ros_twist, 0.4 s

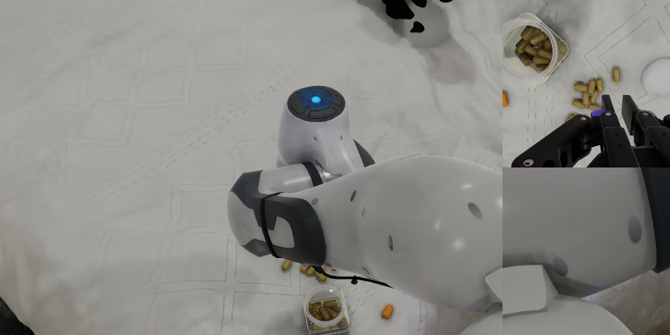R 635 -138 148, 3 -4 -100, 98 21 3, 15. Camera 268 243 1011, 49 -37 -79, -61 -80 0

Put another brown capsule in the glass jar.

twist: {linear: {x: 0.026, y: -0.010, z: -0.072}, angular: {x: 0.04, y: 0.02, z: 0.11}}
gripper: {position: 0.015}
